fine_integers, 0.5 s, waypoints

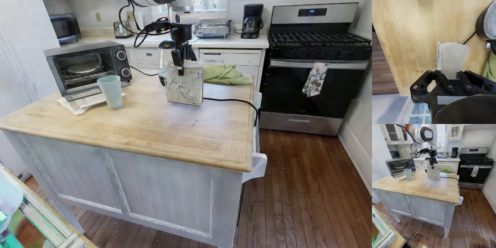R 655 -143 151, -2 0 -100, 98 17 -2, 38. Camera 25 -564 383, 70 47 -53, 53 -85 -5
65540,-14277,15051,-20113,-23975,153,3805

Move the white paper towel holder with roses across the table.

66197,-5530,17077,-24058,-20117,99,12
